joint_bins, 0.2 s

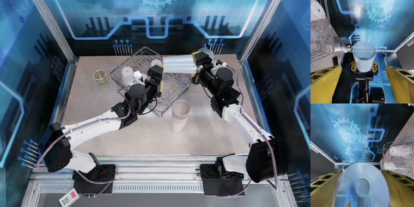R joints 15 72 50 23 -15 90, 402 -155 344, 87 49 1, 1 0 -100, 80. L joints -52 81 56 24 -20 -91, 328 -20 341, 85 -52 -1, 1 0 100, 92. Camera -173 3 961, 51 1 -86, 0 -100 -1

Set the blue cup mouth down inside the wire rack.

128 128 128 128 128 128 190 132 145 142 132 132 128 254
